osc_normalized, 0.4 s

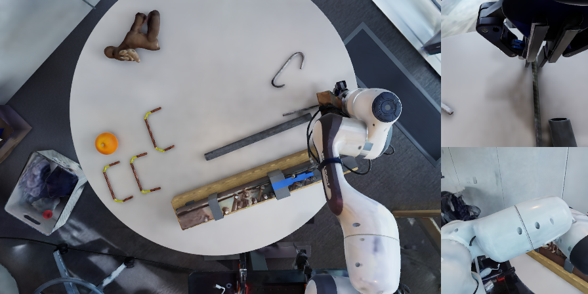R 775 -141 14, 5 0 -100, -96 -27 -5, 21. Camera 757 231 1100, -13 1 -99, 1 -100 -1

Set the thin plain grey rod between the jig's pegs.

[-0.008, -0.004, 0.060, -0.006, 0.002, 0.001, 0.99]
